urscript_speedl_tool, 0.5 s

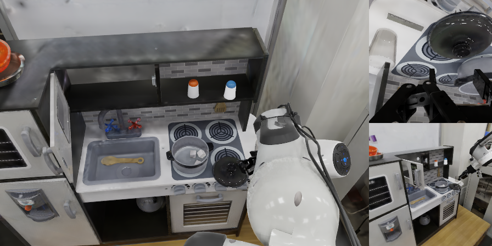R 193 764 548, -39 75 54, -80 1 -60, 54. Camera 858, 0 74 67, 100 0 0

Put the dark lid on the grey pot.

speedl(in_tool([-0.015, 0.029, 0.003, -0.03, 0.11, -0.03]), a=5)
rq_move(100)
